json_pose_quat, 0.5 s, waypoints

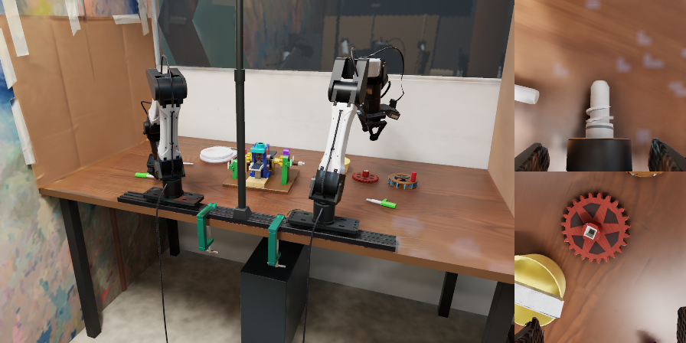R 425 -330 205, 23 -3 -97, -86 -47 -19, 67. L 178 397 24, 36 15 -92, 35 -94 -1, 56. Camera -982 -405 575, 88 32 -36, 34 -94 0
{"right": {"position": [0.425, -0.330, 0.205], "rotation": [0.048, -0.849, 0.515, -0.109], "gripper": 0.067}, "left": {"position": [0.178, 0.397, 0.024], "rotation": [0.041, -0.965, -0.176, -0.193], "gripper": 0.056}}

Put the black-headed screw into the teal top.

{"left": {"position": [0.179, 0.397, 0.024], "rotation": [0.039, -0.964, -0.175, -0.194], "gripper": 0.000}}
